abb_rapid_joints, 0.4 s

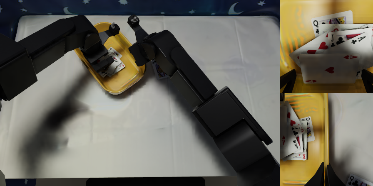R joints -42 3 42 -66 -36 -1 68, 553 30 61, 34 38 -86, 59 -80 -13, 4. L joints 72 -25 -99 57 77 -16 -65, 545 169 39, 2 -2 -100, -79 -61 0, 99. Camera 180 24 734, 32 0 -95, -2 -100 0
T_ROB_R: MoveAbsJ [-42.1,3.1,42.0,-66.3,-36.0,-0.7,67.6], vmax, fine, tool0;
T_ROB_R: g_MoveTo 3.7;
T_ROB_L: MoveAbsJ [71.7,-25.0,-98.8,57.3,77.4,-16.3,-64.9], vmax, fine, tool0;
T_ROB_L: g_MoveTo 99.1;

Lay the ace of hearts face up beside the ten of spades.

T_ROB_R: MoveAbsJ [-42.1,3.1,42.0,-66.3,-36.0,-0.8,67.6], vmax, fine, tool0;
T_ROB_R: g_MoveTo 0.0;
T_ROB_L: MoveAbsJ [71.2,-24.4,-98.9,56.4,77.1,-16.1,-64.3], vmax, fine, tool0;
T_ROB_L: g_MoveTo 100.0;
